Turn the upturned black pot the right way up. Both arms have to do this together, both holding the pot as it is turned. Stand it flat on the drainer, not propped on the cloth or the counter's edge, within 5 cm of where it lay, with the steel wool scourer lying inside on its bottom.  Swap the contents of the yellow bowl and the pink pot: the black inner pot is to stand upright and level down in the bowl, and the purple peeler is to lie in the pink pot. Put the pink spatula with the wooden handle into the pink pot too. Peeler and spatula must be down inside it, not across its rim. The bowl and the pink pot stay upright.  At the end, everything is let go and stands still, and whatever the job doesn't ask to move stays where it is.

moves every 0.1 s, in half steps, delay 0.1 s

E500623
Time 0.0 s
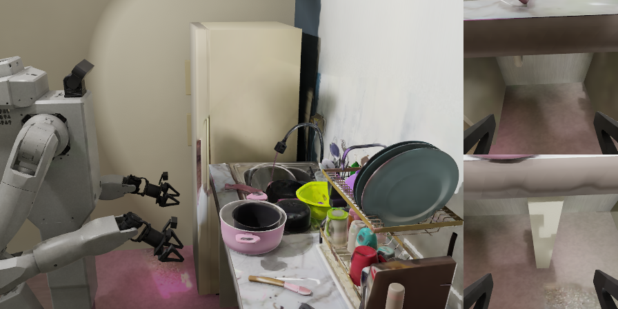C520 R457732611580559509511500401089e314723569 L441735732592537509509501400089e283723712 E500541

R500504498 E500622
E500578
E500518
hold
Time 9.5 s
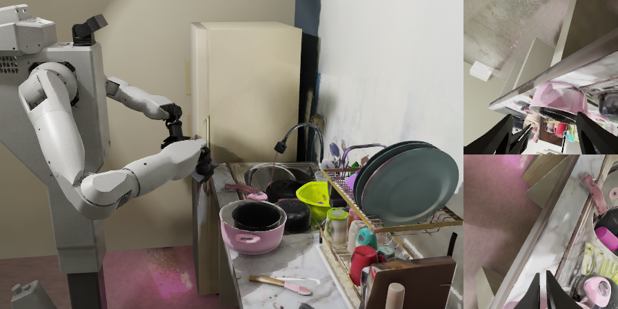C520 R476681659505578563569452554006e406645540 L447678708520577440575527560057e353628811 E500562

B519500497
B520500497
B520500496
B520500496
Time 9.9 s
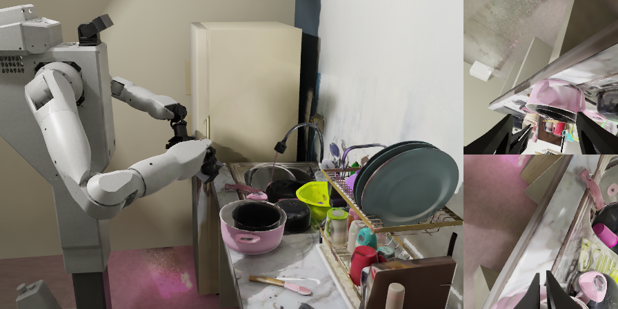C520 R481681659505578563570452553006e410645540 L453678708520577440575527560057e359628811 E500562

B520500497
B520500497
B520500497
B520500497
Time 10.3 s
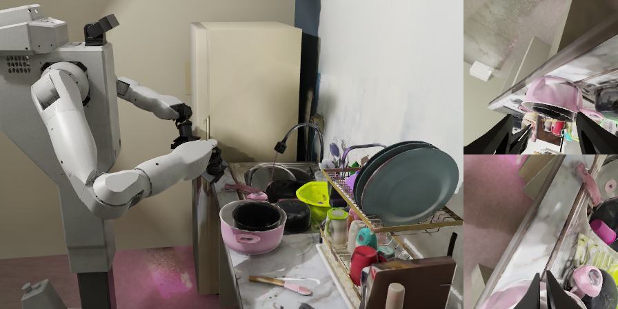C520 R486681659506578563570452553006e415645540 L458678708519577439576527559057e365628812 E500562

B520500497
B520499497
B520499497
B520499497
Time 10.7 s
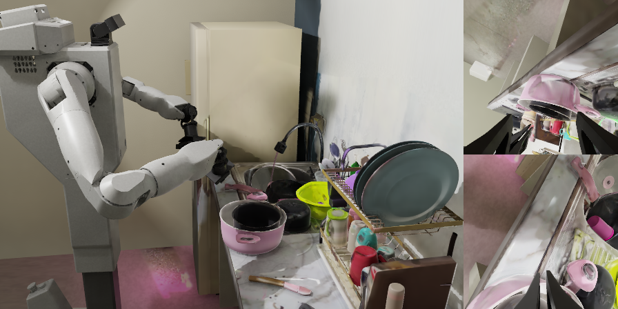C520 R491681658506578563570452552006e419645540 L464678708519577439576527559057e371628812 E500562

B519499497
B519500497
B519500497
B520500497
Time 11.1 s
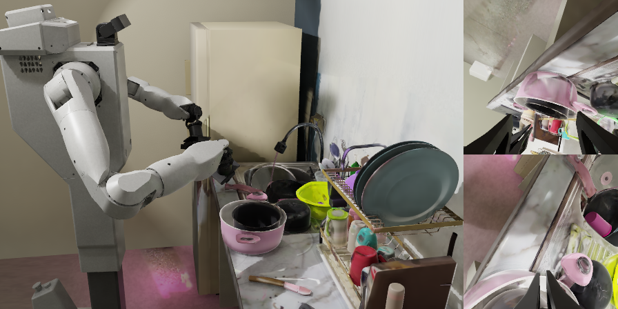C520 R496681658507578563571452552006e423645540 L469678708518577439577527558057e377628813 E500562

L500496500 B520499497
B520499496
L500496498 B520499496
B520499497
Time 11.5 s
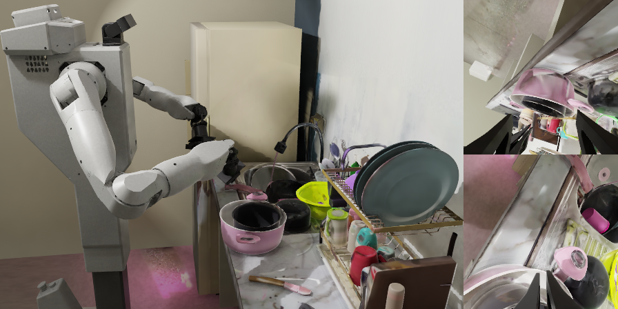C520 R501681657507578563571452551006e427645540 L474678707518577439577527558057e383628813 E500562

L500496500 B520499497
B520499497
B520500497
B520500497
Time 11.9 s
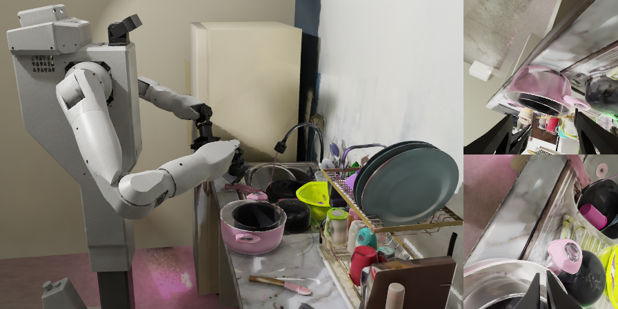C520 R506681657507578563571452551006e432645540 L480678707518577439577527557057e389628813 E500562

B520500497
B520499497
B520499497
B520499497
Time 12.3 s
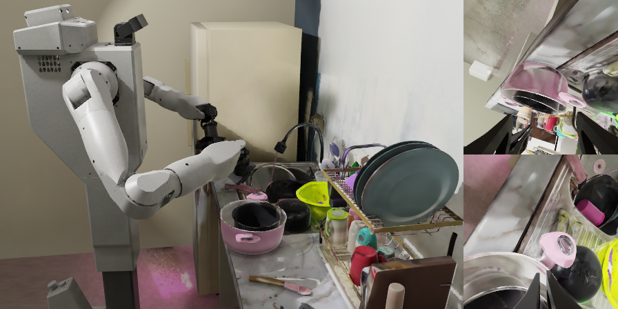C520 R511681656508578563572452551006e436645540 L485678707517577439578527557057e395628813 E500562

B519499497
B519499497
B519499496
B520499497
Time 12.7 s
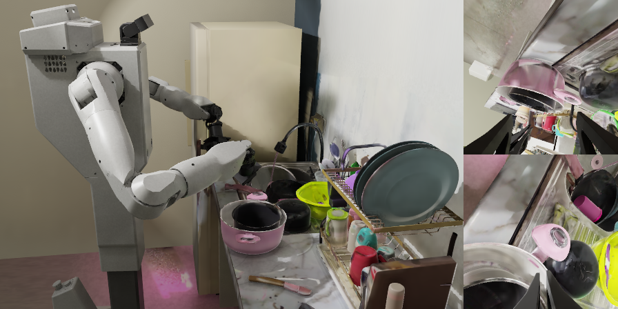C520 R516681656508578563572452550006e440645540 L490678706517577439578527556057e401628813 E500562

B520500497
B520500497
B520500497
B520499497
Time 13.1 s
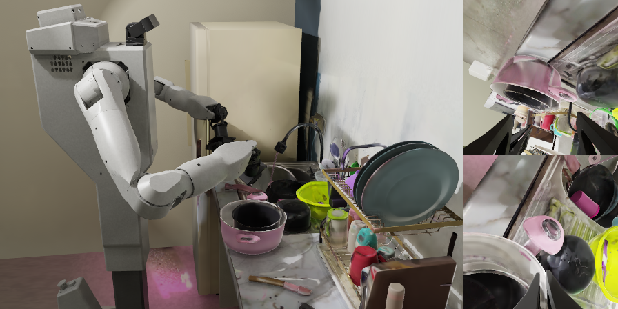C520 R521681655509578563572452550006e445645540 L496678706516577439578527556057e407628814 E500562

B520499497
B520499497
B520499497
B520499496
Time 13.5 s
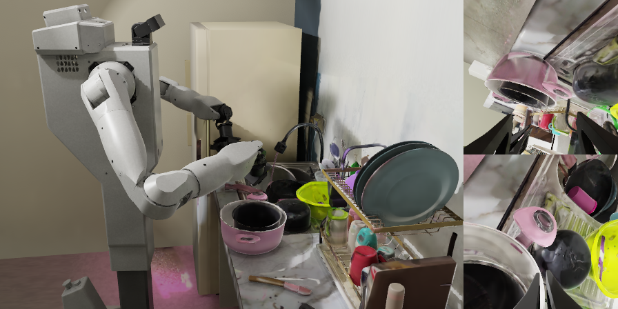C520 R526681655509578562573452549006e449645540 L501678706516577439579527555057e413628814 E500562

B520499496
B520499497
B520500497
B520500497
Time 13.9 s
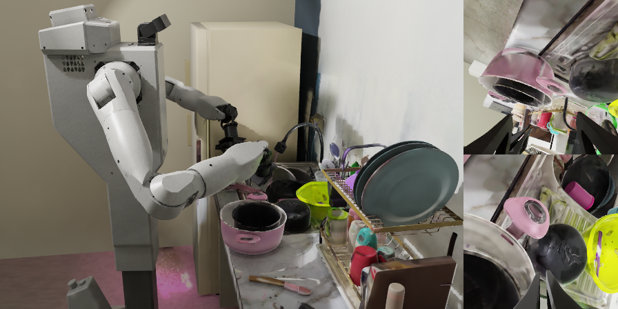C520 R531681654509578562573452549006e453645540 L506678705516577438579527555057e419628814 E500562

B520500497
B520499497
B520499497
B519499497
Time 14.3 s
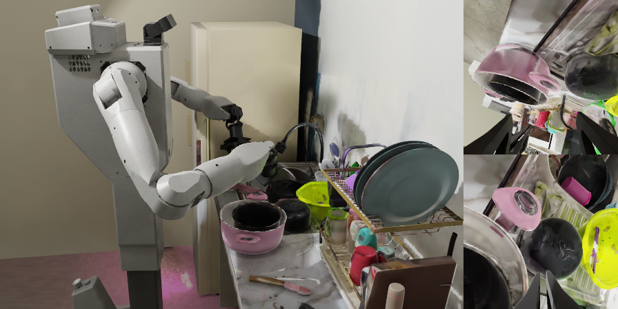C520 R536681653510578562573452548006e457645540 L512678704515577438580527554057e425628814 E500562

B519499497
B519499497
B520499497
B520499497
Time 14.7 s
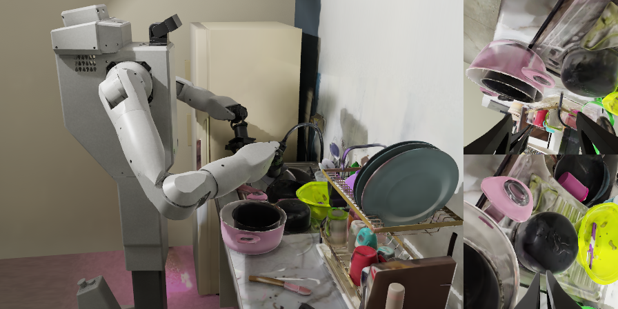C520 R541681653510578562574452548006e461645539 L516678704515577438580527554057e430628814 E500562

B520500497
B520500496
B520500496
B520499497
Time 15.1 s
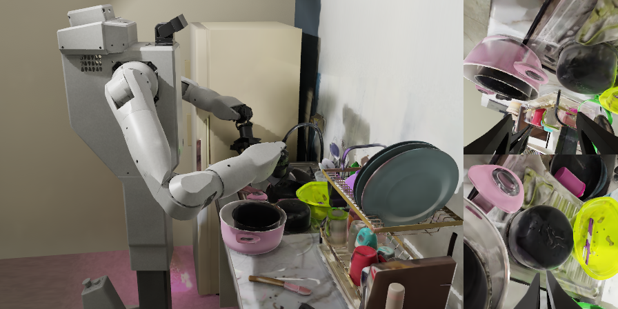C520 R546681652511578562574452547006e466645539 L522678703514577438580527553057e437628814 E500562

B520499497
B520499497
B520499497
B520499497
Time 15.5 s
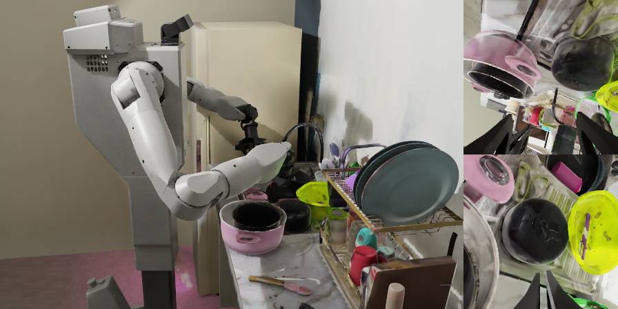C520 R551681651511578562574452547006e470645539 L528678703514577438581527553057e443628814 E500562

B520499497
B520499497
B520500497
B520500497
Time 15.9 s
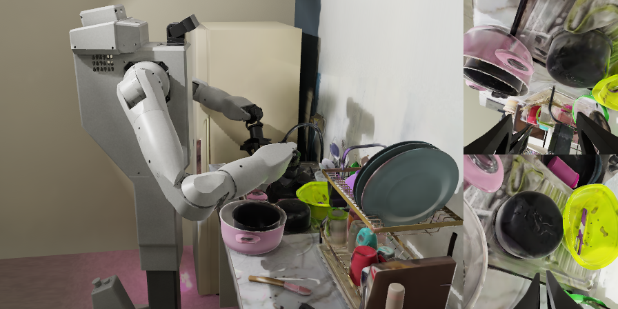C520 R556681650511578562574452546006e474645538 L533678702514577438581527552057e449628813 E500562

B515500498
B510499498
B505499499
hold
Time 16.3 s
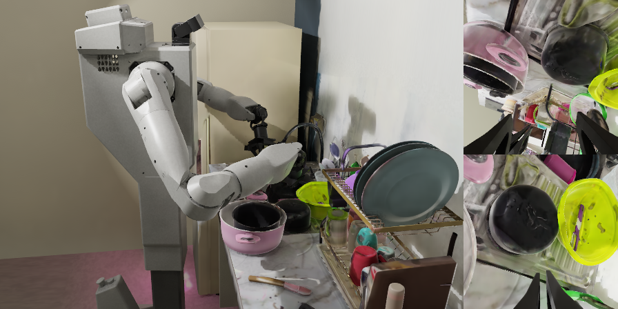C520 R560681650512578562575452546006e478645538 L537678701513577438581527552057e454628813 E500562

hold
hold
R512524496498498502500 L510524500
R524550494 L520554500
R528562493 L526566499498498500500
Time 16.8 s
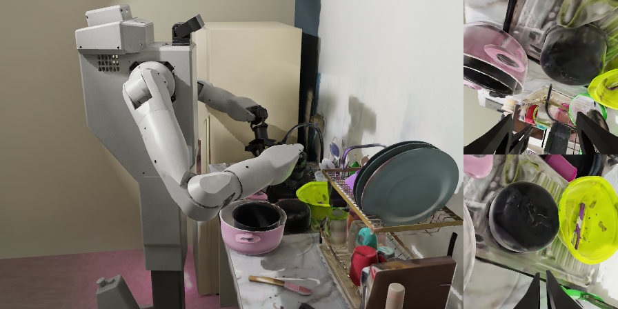C520 R562684648511578561575453547006e478645539 L538681702513577438581527551057e455629813 E500562

R524560500500498502500 L528562497e522506490
R526562497500496502500 L528562499498498498500e526500491
R526560499 L536558505
R524560502498498504500 L542556505500496496500
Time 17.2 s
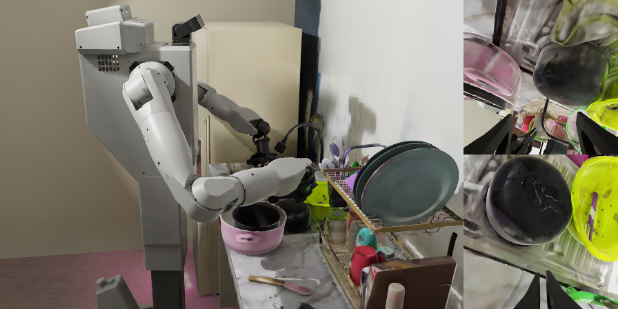C520 R567695647509579561575454548006e480648542 L539694700512576436581530551057e457632810 E500562

R524562504 L538556493498496496500
R522558508500496502500 L522560488e528514481
R520554514 L518560486e532508483
R518552518 L530550485
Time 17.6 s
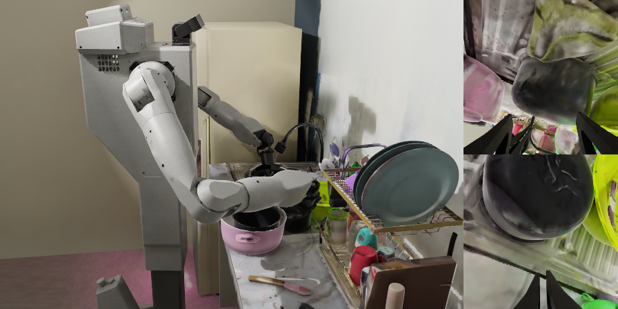C520 R571710646507580560575456550006e482652548 L544709699514576437580529552057e461638806 E500562

R513552528 L542540481500498494500
R505550536 L523544468
R501528530 L503530472e528504485
R501522526 L504526476e530496489
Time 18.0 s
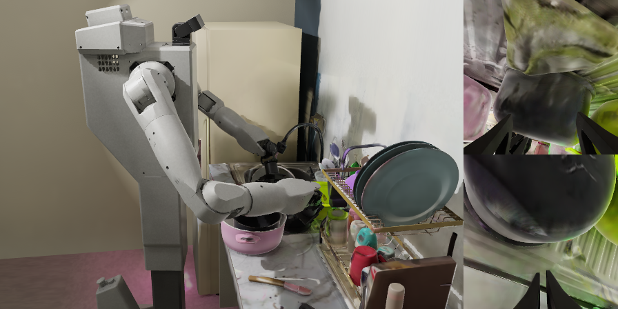C520 R574720650507580560575456550006e484655554 L549719695515576437580528553057e466642801 E500562

R500526522 L518518484
R502522516 L534504493500496494500
R496520520 L516510486
R496518520 L504514482e524494492
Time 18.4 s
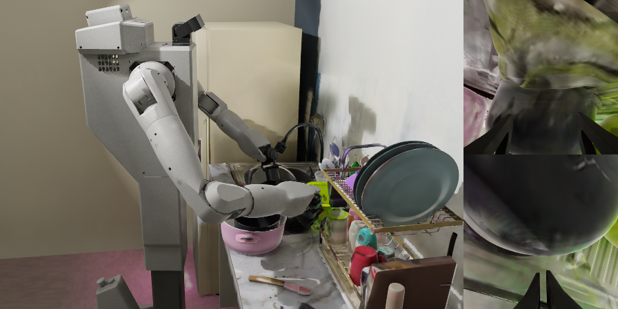C520 R575724653507579560575456550006e485657558 L551723693516576437580527553057e469643799 E500562

R498514518 L504516486e528488493
R494508516 L512500492
R492500516 L530484493
R490498514 L522488494
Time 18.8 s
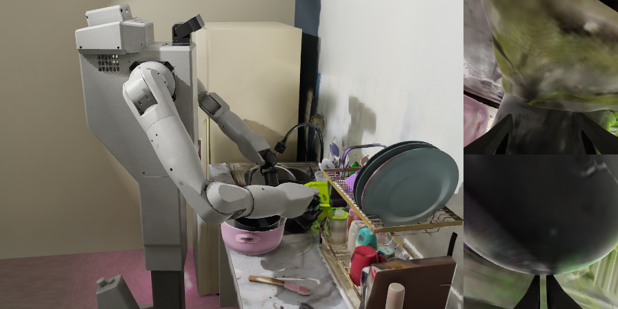C520 R575727656507579560575456550006e486659560 L550726690515576437580528553057e472643798 E500562

R490498514 L510496492
R490498516 L508498492e522486498
R490498518 L510498492e524482498
R488498516 L514492496
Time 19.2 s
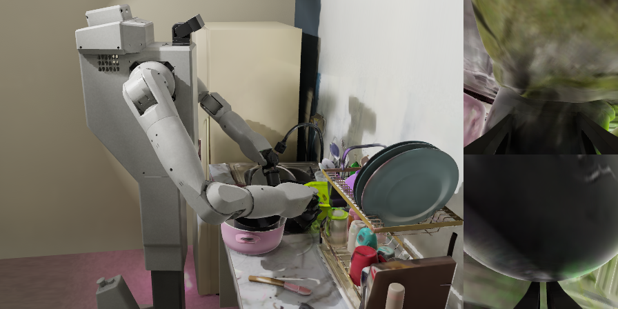C520 R575727656507580560575456550006e486659560 L551727688515576437580528553057e475643797 E500562

R488498514 L516486498
R488498514 L508490496
R488498514 L506490494
R488498514 L506490494
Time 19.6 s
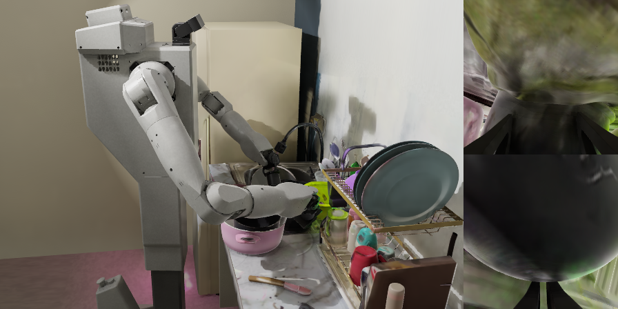C520 R575727657508580559575456549006e486659561 L552727689515577437580527553057e476642797 E500562

R490498512 L506490494
R490498512 L506492496
R490498512 L506492496
R490498510 L506492494
R492498510 L504492494
R492498510 L502492494
R492498510 L502492494
R492498510 L502492494
R492498508 L502492496
R492498510 L502492494
R492498510 L502494496
R492498510 L502492494
R492498510 L502492496
R490498512 L502492494
R488498514 L504492494
R486498518 L504492494
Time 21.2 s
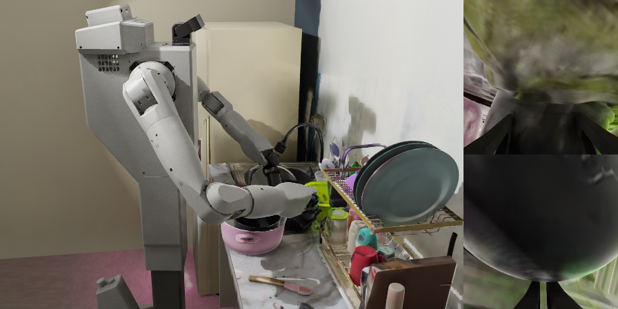C520 R575727657508580559575456549006e486659561 L552727689516577438580527554057e476642797 E500562

R484498520 L504494492
R476496516 L492490488e508488504
R466494513502494502500 L482486484498496500500e502486506
R458490511504490504500 L476480480
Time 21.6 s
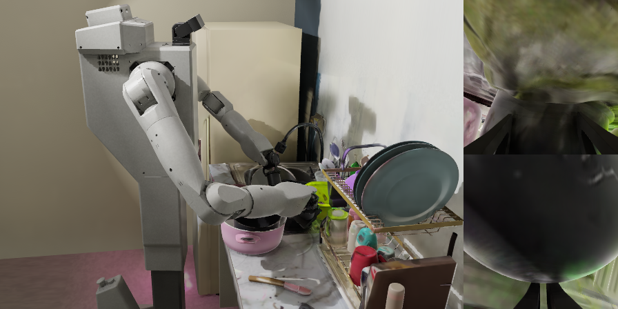C520 R574727657510581558575455549006e485659560 L552727689516577438579527554057e477641797 E500562

R458490509504488504500 L470480479498496498500
R468478513504490504500 L482470482
R476468516502492504500 L490460486498498496500
R488454514504496502500 L506448488496498496500
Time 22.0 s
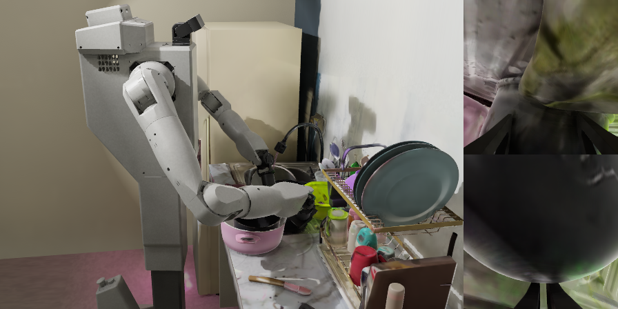C520 R569727655506582558574458552006e483658557 L546726687517578440578527557058e475640799 E500562

R498444510506496500500 L516440482492500496500
R500440504508496500500 L522436476486500498500
R502438500510498498500 L525434475482500500500
R502436498512498498500 L527432473476500502500
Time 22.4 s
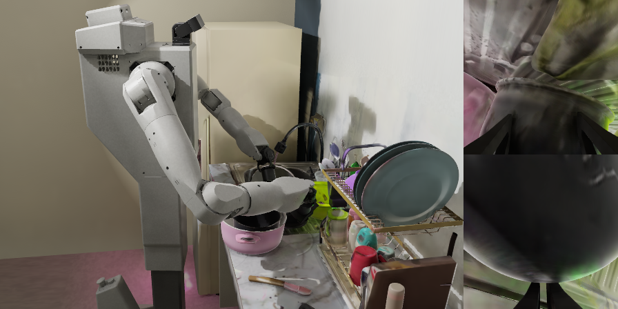C520 R570720653506581558574457552006e484656555 L547720685517576438577529556058e475639800 E500562

R500438496514498498500 L529430473472500505500
R502436500514498496500 L532428477468498509500
R502434504516498494500 L532428479464498511500
R496454512512496498500 L524450488476498504500
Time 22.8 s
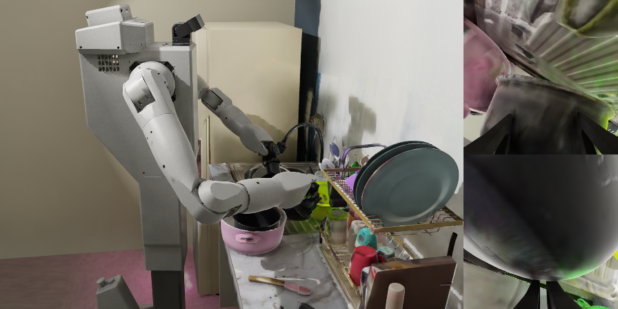C520 R573709649510578562573452548006e482653549 L551709681512564424574545550058e476638800 E500562

R488476518508496500500 L514472492490498500500
R484488522506494502500 L504484492
R484488522506494502500 L504484492
R484488522506494502500 L504484492
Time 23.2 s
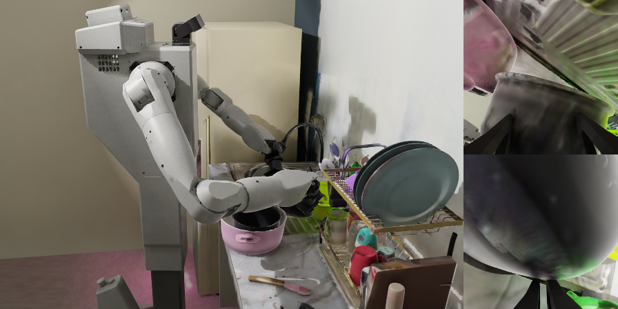C520 R574706648512576564573449546006e482652548 L552706680511560420572550547058e476638800 E500562

R484488522506494502500 L504484492
R484488522506494502500 L504484492
R484488522506494502500 L504484492
R484488522506494502500 L504484492
R484488522506494502500 L504484492
R484488522506494502500 L504484492
R484488522506494502500 L504484492
R484488522506494502500 L504484492
R489472526510496500500 L510466498482496506500
R491454530514496500500 L516448502468492515500
R489446538516496500500 L518442512462488517500
R487448544516496500500 L514448516464486517500
R479454546516496500500 L500456516464486521500
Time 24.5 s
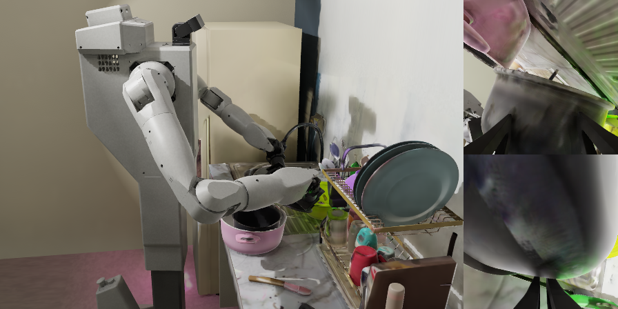C520 R575701649514573567573447543006e481651547 L555698682511545412564565541058e474638801 E500562

R475454547516496502500 L494462514467486525500
R471456541514496502500 L488462508469486525500
R467456535514496502500 L484462502469484525500
R465456531514496502500 L480462498471484527500
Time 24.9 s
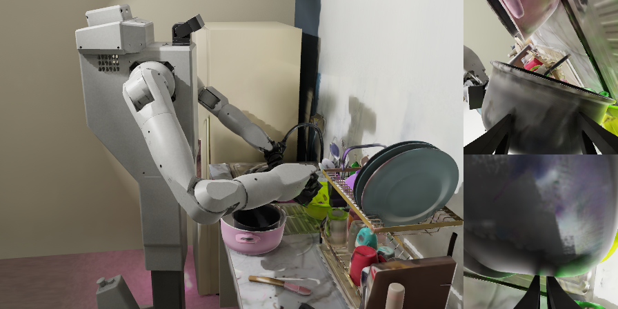C520 R574696652515570570574445539006e481651546 L555693685515530406549580533058e470637803 E500562

R465458529512496502500 L474466495471486529500
R467462529510496500500 L476468492473488529500
R471462529510496500500 L478468492473486531500
R473466529510496502500 L480470492475486531500
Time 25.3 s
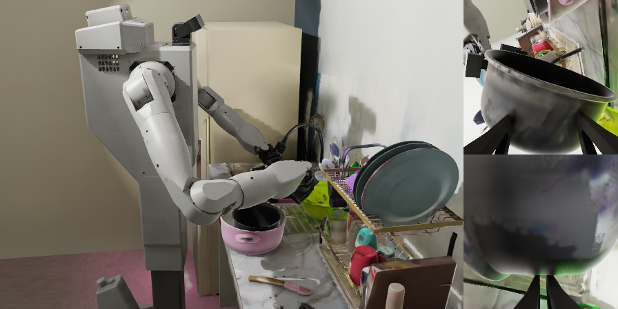C520 R570691653516567572574443536006e478651544 L554688687525515404526594521058e464638805 E500562

R475468529510498502500 L480470492475488531500
R475472529508498502500 L484472492477488530500
R473474527506496502500 L488470494479486532500
R475476527506494502500 L490470494479486532500
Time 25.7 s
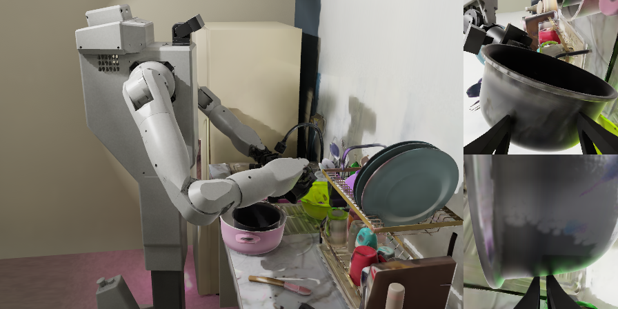C520 R569687654519566573575442532006e477650543 L552686688534508406502600509058e460638806 E500562

R475476525506494500500 L490470494479488532500e476502502
R477480524506496502500 L490472492479488532500e478502502
R478482522504496502500 L488472488477488534500
R478488520504494502500 L486472484479492534500
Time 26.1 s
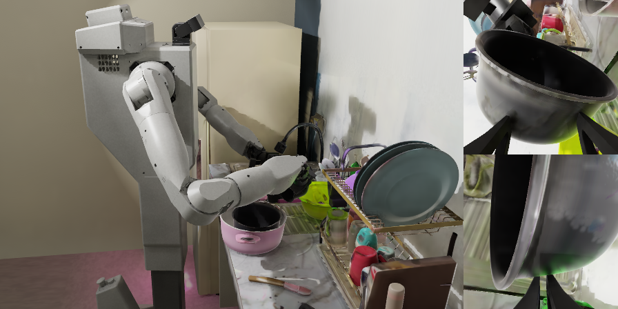C520 R569685655521565573575441531006e477650542 L553685689545508411477597497058e457638807 E500562

R478486520504494502500 L490470486479492532500
R478488520504494502500 L494472488481490532500
R478490520502492502500 L496474488481490532500
R478494518502492502500 L494474486481492532500
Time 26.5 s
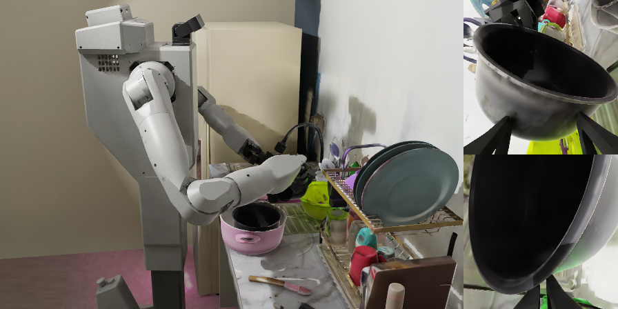C520 R569684655522565573575441530006e477650542 L552685688551513415453587485058e455637808 E500562

R478496518502492504500 L496474486481492532500
R480498518502492504500 L496474486483494532500
R480500516502492504500 L498474486483494532500
R480504516502490504500 L498476486483494532500
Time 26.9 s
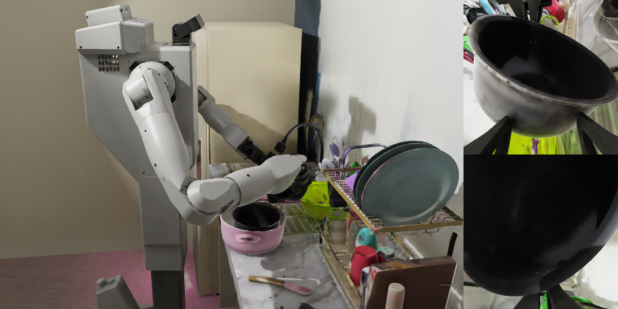C520 R569685654522566572575442531006e477650542 L552687687553521418432569474058e455637808 E500562

R480504516500490504500 L502478486483492532500e496506494
R480506514500490504500 L504480486483494530500e496510492
R482506514502490504500 L502482484481492530500
R482510514502490504500 L498488480483494532500
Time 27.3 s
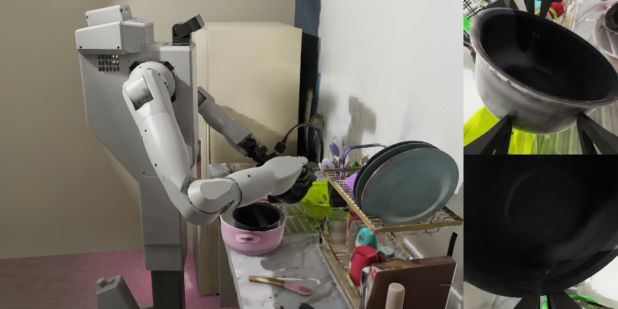C520 R570688653520568571575443533006e477650542 L552688687551529419418546465058e454638808 E500562

R482512516502490504500 L502490482483494532500
R486510516502490504500 L508490484483494532500
R486512514502488504500 L512492486483494532500
R486516514500488504500 L516494488483494530500
